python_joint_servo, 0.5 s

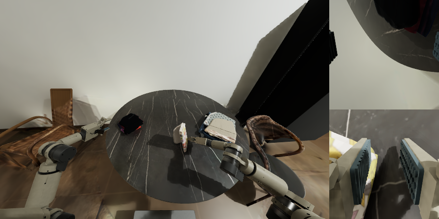R joints 142 -80 33 93 17 -67 -109, 576 -204 39, 62 36 -70, 0 -89 -46, 24. L joints -109 -89 100 -125 -7 67 109, 644 405 149, 87 -25 -43, -32 38 -87, 74. Base. Camera 166 -1 650, 79 0 -62, -1 -100 0
right.servo_j([2.476, -1.403, 0.583, 1.629, 0.296, -1.174, -1.903])
right.gripper.move(0.024)
left.servo_j([-1.894, -1.547, 1.748, -2.188, -0.125, 1.177, 1.904])
left.gripper.move(0.074)
base.move(0.000, 0.000, 0.000)

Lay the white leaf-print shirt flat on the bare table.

right.servo_j([2.500, -1.393, 0.600, 1.665, 0.327, -1.221, -1.906])
right.gripper.move(0.025)
left.gripper.move(0.075)
